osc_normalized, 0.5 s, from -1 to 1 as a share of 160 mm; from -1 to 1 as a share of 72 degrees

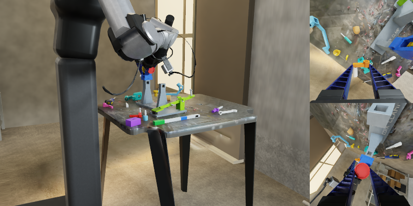R 311 92 187, 18 74 -64, -90 -15 -42, 41. L 341 246 139, 16 -18 -97, -68 -73 2, 48. Camera -218 -1180 325, 39 90 -22, 92 -40 0

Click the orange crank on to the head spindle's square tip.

[0.000, 0.000, 0.000, 0.000, 0.000, 0.000, 1.00, -0.162, -0.046, 0.216, 0.004, -0.022, -0.274, 0.92]
